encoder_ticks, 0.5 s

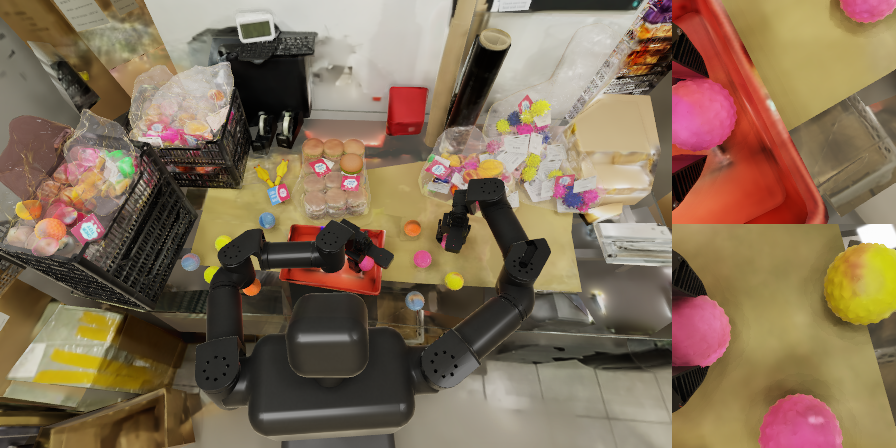R joints -95 -58 102 -62 18 -65 72, 454 -439 43, -4 -12 -99, 34 93 -12, 47. L joints -81 10 -89 -103 -5 52 -75, 396 -127 45, 5 -20 -98, -76 63 -16, 62. Camera -96 -15 1198, 49 -2 -87, -6 -100 -1
966,1383,3205,1341,2257,1305,2866,47,1124,2159,1033,879,1993,2637,1198,62

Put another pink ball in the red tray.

868,1337,3226,1197,2089,1361,3046,4,1028,2231,1068,850,2018,2544,1106,82
